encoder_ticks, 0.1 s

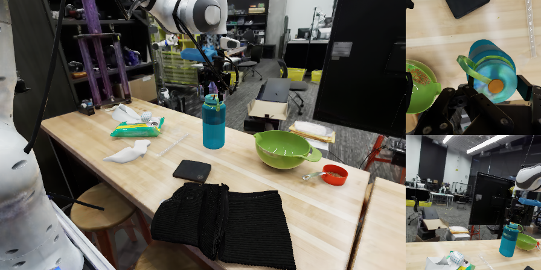R joints -3 14 0 -102 -1 117 8, 629 -29 232, 1 0 -100, 18 98 0, 68. Camera -24 -457 478, 71 53 -46, 59 -81 -2
2017,2206,2050,890,2039,3374,2135,68

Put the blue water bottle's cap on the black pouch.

1982,2091,2033,835,2042,3316,2119,28
